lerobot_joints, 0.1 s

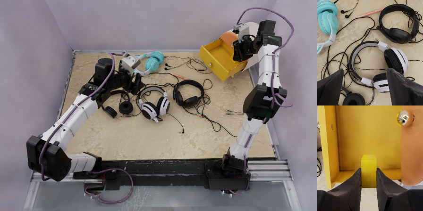R joints -15 121 126 -59 -26 -39, 514 -380 220, 61 29 -74, 51 -85 9, 19. L joints -22 74 64 -16 22 10, 345 102 257, 62 -67 -42, -73 -69 2, 63. Camera -161 15 954, 48 0 -88, -1 -100 0
{"right_j1.pos": -14.6, "right_j2.pos": 121.3, "right_j3.pos": 126.2, "right_j4.pos": -58.6, "right_j5.pos": -25.6, "right_j6.pos": -39.3, "right_grip.pos": 21, "left_j1.pos": -22.0, "left_j2.pos": 73.9, "left_j3.pos": 63.7, "left_j4.pos": -15.8, "left_j5.pos": 22.1, "left_j6.pos": 9.8, "left_grip.pos": 71}

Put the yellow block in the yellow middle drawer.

{"right_j1.pos": -13.2, "right_j2.pos": 123.1, "right_j3.pos": 126.5, "right_j4.pos": -56.4, "right_j5.pos": -24.5, "right_j6.pos": -40.5, "right_grip.pos": 0, "left_j1.pos": -21.7, "left_j2.pos": 74.1, "left_j3.pos": 64.1, "left_j4.pos": -17.1, "left_j5.pos": 20.0, "left_j6.pos": 10.3, "left_grip.pos": 70}
